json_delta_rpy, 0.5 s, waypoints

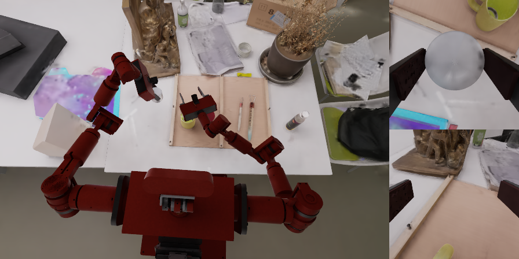R 547 12 163, 84 35 -41, 41 -91 4, 93. L 499 174 228, 11 -27 -96, -93 -38 0, 60. Camera -2 -32 1166, 33 1 -94, 6 -100 1

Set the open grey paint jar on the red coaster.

{"right": {"position": {"x": -103.4, "y": 118.8, "z": 45.9}, "rotation": {"roll": 6.9, "pitch": -10.1, "yaw": 16.1}}, "left": {"position": {"x": 0.0, "y": 0.1, "z": 0.1}, "rotation": {"roll": 0.0, "pitch": 0.0, "yaw": 0.1}, "grip": 0.21}}
